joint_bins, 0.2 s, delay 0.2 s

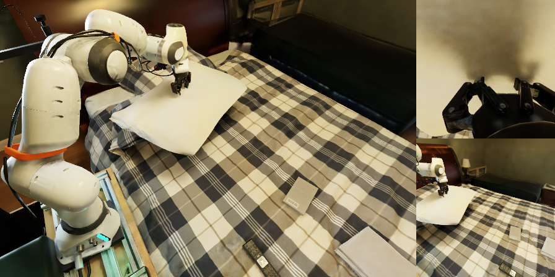R joints 37 35 -3 -89 2 124 97, 578 399 314, -1 2 -100, 90 43 0, 63. Camera 185 -454 997, 36 56 -75, 84 -55 0

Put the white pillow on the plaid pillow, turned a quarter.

137 138 130 144 128 121 157 68
